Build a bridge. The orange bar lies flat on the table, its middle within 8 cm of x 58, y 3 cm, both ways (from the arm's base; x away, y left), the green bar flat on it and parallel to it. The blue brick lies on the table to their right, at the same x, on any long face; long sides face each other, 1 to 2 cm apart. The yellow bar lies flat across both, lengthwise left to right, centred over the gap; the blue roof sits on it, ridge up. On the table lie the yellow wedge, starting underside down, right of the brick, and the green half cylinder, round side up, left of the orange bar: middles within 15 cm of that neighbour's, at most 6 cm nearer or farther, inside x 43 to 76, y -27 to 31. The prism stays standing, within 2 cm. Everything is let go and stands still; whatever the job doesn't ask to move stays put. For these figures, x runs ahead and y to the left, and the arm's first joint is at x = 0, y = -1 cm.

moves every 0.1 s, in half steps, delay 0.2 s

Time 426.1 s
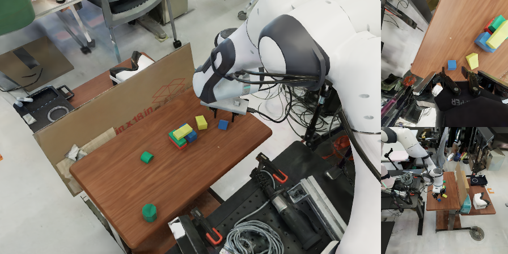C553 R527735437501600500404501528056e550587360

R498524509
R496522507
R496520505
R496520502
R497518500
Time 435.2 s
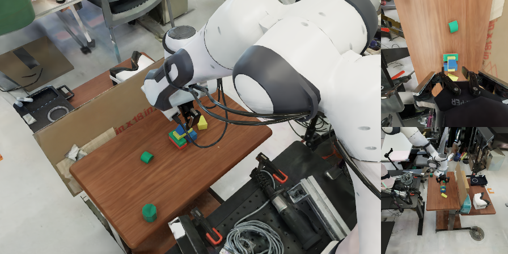C553 R492718423499600501438499578058e539580342

R521448471
R516474480498504496500
R514488486499504494500
R512492492499504494500
R507490495
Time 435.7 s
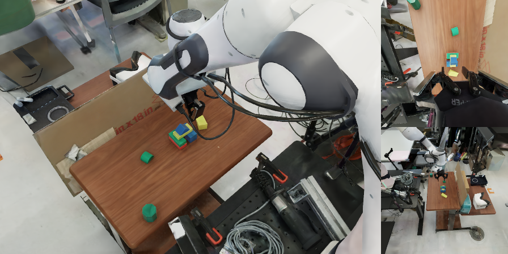C553 R495708419498600500438499578058e544573337

R503488497
R501490498
R500494500
hold
hold
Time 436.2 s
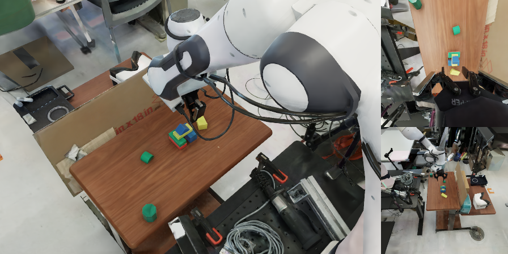C553 R496707418500600500439500579058e545572336

hold
hold
hold
hold
hold
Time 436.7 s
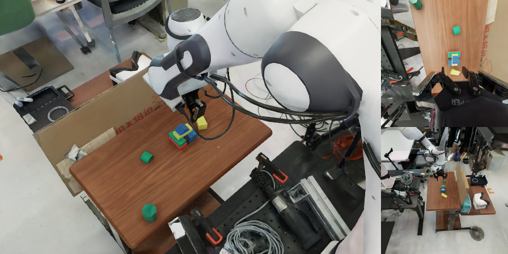C553 R496707418500600500439500579058e545572336

hold
hold
hold
hold
hold
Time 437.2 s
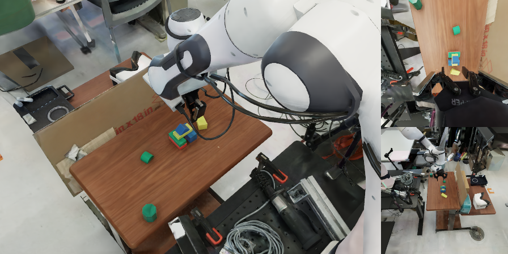C553 R496707418500600500439500579058e545572336

hold
hold
hold
hold
hold
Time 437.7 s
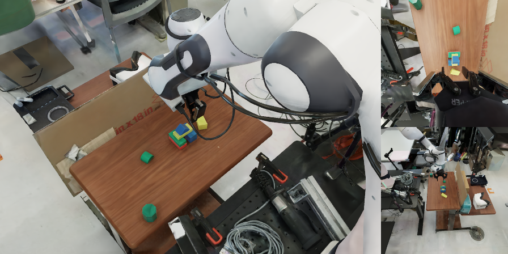C553 R496707418500600500439500579058e545572336

done
